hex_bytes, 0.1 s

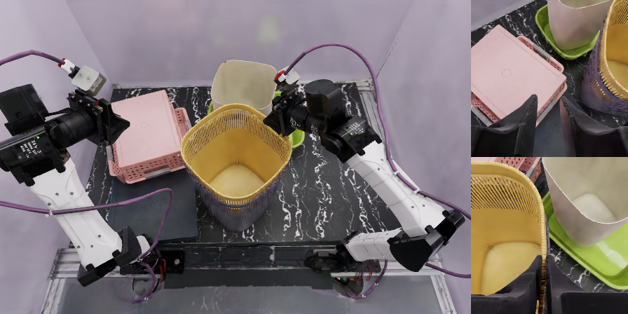R 74 609 481, -67 39 63, 71 9 70, 4. L -271 512 407, 47 39 79, 86 1 -52, 26. Camera 951, -2 86 51, 100 2 0

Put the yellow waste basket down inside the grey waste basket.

800800800800800800FFF800800800800800800B71
